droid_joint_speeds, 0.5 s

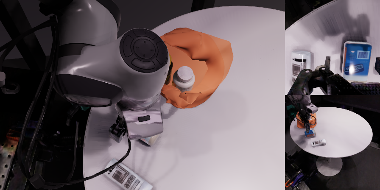R joints 19 10 -4 -141 11 144 29, 442 120 84, -9 5 -99, 41 91 1, 78. Camera 505 -135 801, -5 41 -91, 99 13 0

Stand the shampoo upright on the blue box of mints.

[-0.34, 0.44, -0.07, 0.65, 0.11, -0.88, -0.41, 0.12]
